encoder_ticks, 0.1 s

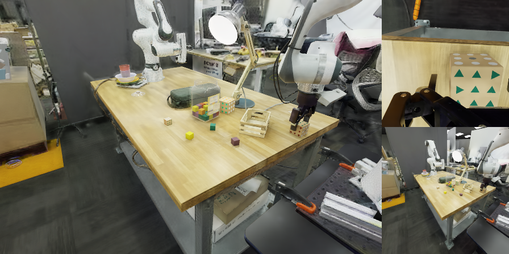R joints -23 30 -8 -143 29 171 -59, 358 -264 33, 0 0 -100, 3 100 0, 88. Camera 17 560 470, 71 -51 -49, -59 -80 -3
1786,2385,1959,425,2383,3997,1380,88

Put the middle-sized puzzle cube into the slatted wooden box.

1786,2385,1960,424,2383,3998,1380,48
